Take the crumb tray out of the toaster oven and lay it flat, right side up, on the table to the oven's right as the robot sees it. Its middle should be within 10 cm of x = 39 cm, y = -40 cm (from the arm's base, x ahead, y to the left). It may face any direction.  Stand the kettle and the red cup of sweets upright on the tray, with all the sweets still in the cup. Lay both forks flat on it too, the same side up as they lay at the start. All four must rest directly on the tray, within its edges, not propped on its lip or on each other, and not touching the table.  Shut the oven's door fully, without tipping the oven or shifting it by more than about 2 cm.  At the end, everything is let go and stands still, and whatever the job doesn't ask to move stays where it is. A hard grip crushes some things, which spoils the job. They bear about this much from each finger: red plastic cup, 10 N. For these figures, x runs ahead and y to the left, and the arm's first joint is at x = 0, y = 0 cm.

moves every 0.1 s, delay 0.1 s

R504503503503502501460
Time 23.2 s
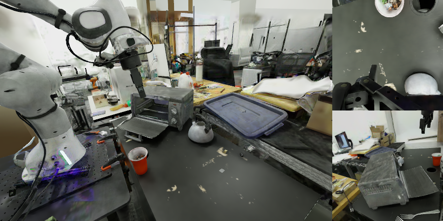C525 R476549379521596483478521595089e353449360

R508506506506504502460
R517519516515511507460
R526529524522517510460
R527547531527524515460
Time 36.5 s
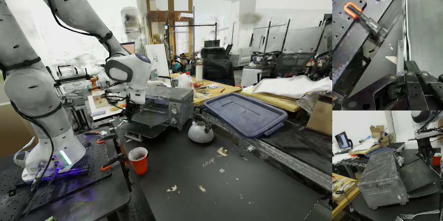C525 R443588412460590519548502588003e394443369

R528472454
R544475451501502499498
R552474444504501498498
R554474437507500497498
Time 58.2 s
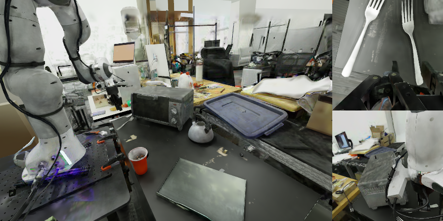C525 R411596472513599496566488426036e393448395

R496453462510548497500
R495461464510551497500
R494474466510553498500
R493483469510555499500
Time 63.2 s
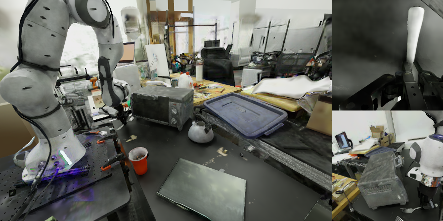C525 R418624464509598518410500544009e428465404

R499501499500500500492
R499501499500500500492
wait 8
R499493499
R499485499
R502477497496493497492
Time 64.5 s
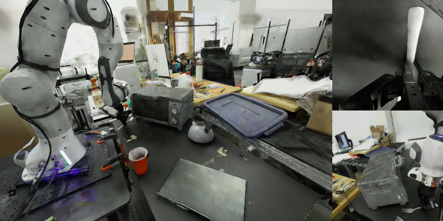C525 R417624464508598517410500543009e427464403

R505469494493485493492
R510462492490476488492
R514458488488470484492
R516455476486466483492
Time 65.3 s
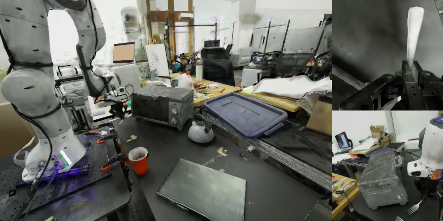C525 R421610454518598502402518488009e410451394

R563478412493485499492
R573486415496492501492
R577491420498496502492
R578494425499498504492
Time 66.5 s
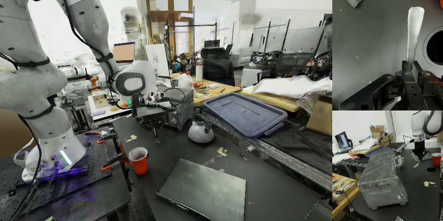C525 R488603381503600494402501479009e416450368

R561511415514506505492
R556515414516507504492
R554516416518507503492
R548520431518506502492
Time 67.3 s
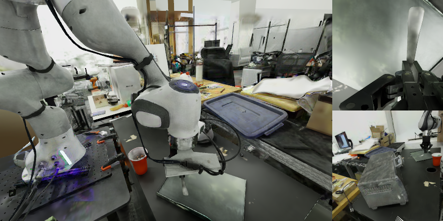C525 R508615338497599516400498491009e433464345

R517524506506500499492
R516510506504500498492
R515501503503500497492
R514495501502500496492
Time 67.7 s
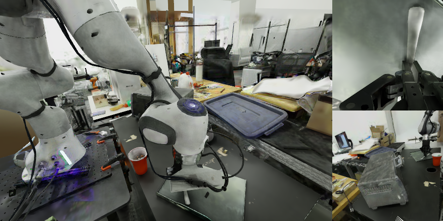C525 R509623340495598519400496491009e438470341

R513493501502500496492
R512493501502500496492
R511493501502500497492
R509494500502500497492
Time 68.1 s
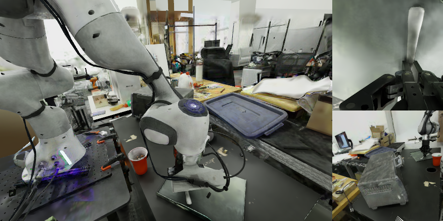C525 R511622340496598520400498491009e438470341

R506496500
R502497499
hold
hold
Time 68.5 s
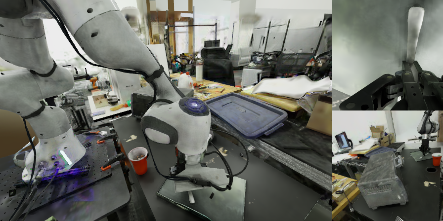C525 R513621340498598521400500491009e438470340

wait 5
R500502501
R501505501499499500492
R502507501
R504509501
R503509501
R503508501
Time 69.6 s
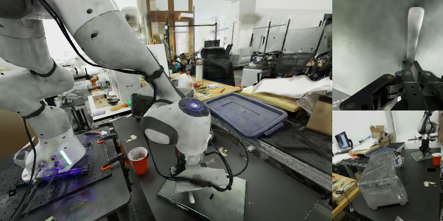C525 R513622340498598521400500491009e438471340

R503506500
R504505500
R504505500499498501514
R503504499499498501513
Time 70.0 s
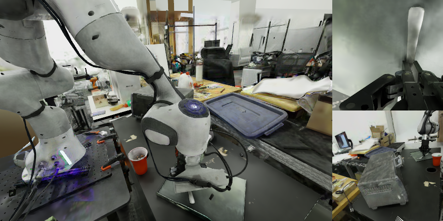C525 R513622341498598521400500491009e438471340

R502504498499499501513
R500503496
R499502496
R498501497
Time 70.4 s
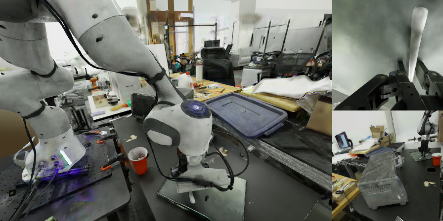C525 R514623340498598521401501490022e439472340

R498501499
R497501500
R497501501
R497501501
R498501501
R498493499
R498486498
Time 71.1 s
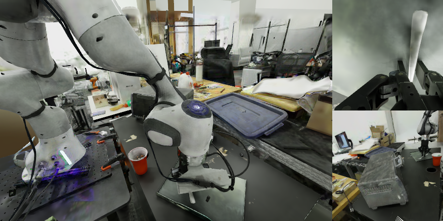C525 R514623340497598520401500489022e439472340

R496473499
R494460501499503500500
R483458517499507501514
R471461533499511501514
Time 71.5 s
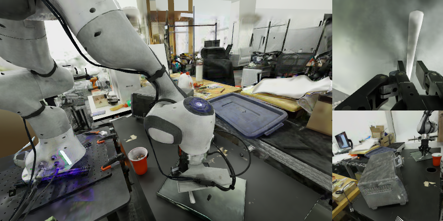C525 R514619339496598520400498491025e437469342

R453469556498516502511
R442475572498520502500
R436478580497522501500
R432478580496523501500
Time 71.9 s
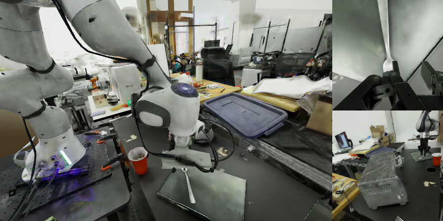C525 R499614361494598520401492510036e430460352

R431478576495524501500
R431478572494524500500
R432479570494524499500
R432480568494523499500
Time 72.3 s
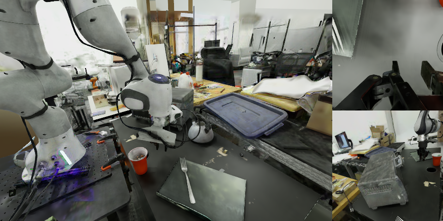C525 R483612384494598519405488529036e424454363

R433481565493523499500
R434482563493522499500
R436483562493522498500
R438485561493521497500
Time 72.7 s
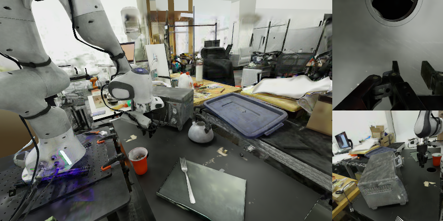C525 R461609412493599515415486550036e413449376

R441486558493520497500
R445488555493520496500
R451489549494518496500
R456490546495517496500
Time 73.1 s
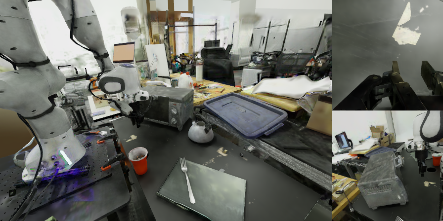C525 R443606433494599510425489565036e406447384

R458492546496516496500
R460492546496515496500
R459492552497516496500
R457493559497517497500
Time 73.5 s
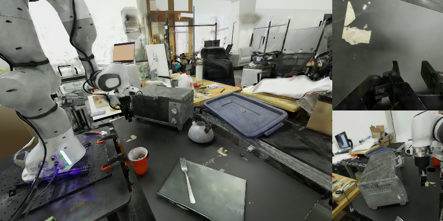C525 R428605449498600506435494575036e402447389

R453495565497517499500
R450497570496518500500
R450502571496518501500
R451506571496518501500
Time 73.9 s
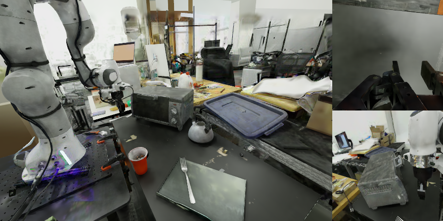C525 R414603467500600503446497584036e402449395

R455514566497516501500
R460521560497514501500
R473526543497511501500
R484528528498507501500
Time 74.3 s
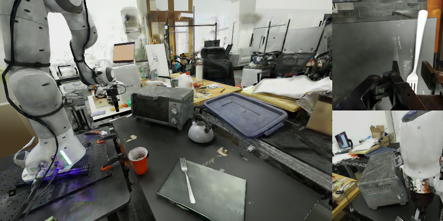C525 R400607486500600500459500591036e404455407

R494521515499505501500
R499512508499503501500
R500503505
R499498504
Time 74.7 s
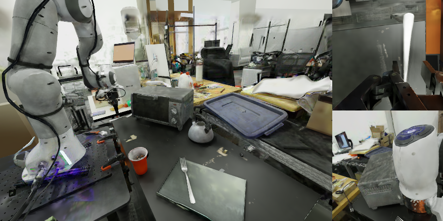C525 R399612488499600499462501592036e406459413

R499496503
R498496502
R498496501
R498497500
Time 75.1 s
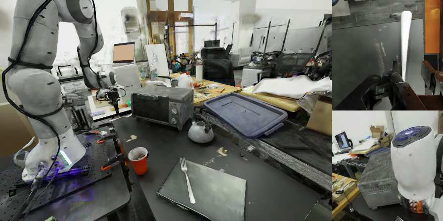C525 R399612489499600499462501593036e406460414

R498497499
R498497499
R499497499
R500497499
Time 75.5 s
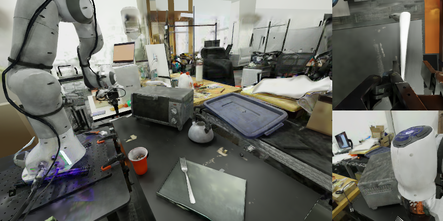C525 R399612489499600499462501593036e406460414

R501497499
R501498499
R501499499
R500500498
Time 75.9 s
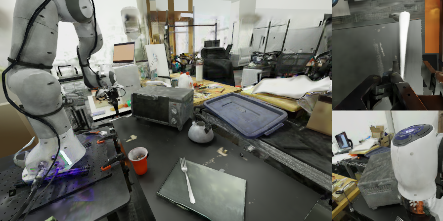C525 R399611489500600499462501592036e406459414

hold
R500500498
R500500498
hold
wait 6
